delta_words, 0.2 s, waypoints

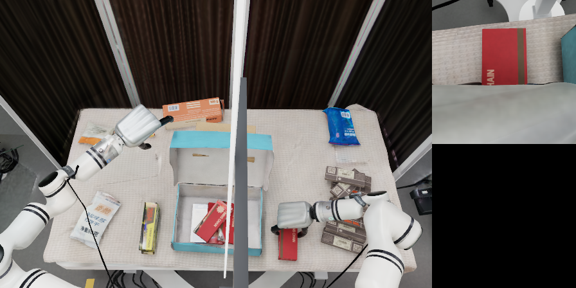R 221 1173 330, -3 88 -47, -99 3 12, 55, tips -20 84 128, -34 129 144, -31 76 88, -43 78 70, -59 76 60. L -169 890 539, 42 87 25, 67 -49 56, 86, tips 2 73 139, 15 144 149, 19 75 87, 34 77 76, 49 78 63. Camera 1200, -1 87 49, 100 1 0

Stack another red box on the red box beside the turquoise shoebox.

R left 1 near 1 open 17t500500500i500500500m500500500 L right 0 open 4t500500500i500500500m500500500
